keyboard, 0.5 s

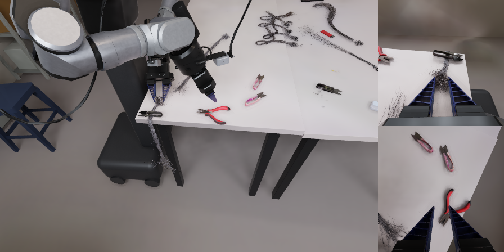R 39 494 546, 43 89 14, 31 0 -95, 37. L -176 542 603, -6 53 -85, -100 0 6, 33. Camera 552, -8 76 64, 100 10 0

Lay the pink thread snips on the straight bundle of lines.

R> d52 f2 w3 q6 L> x5
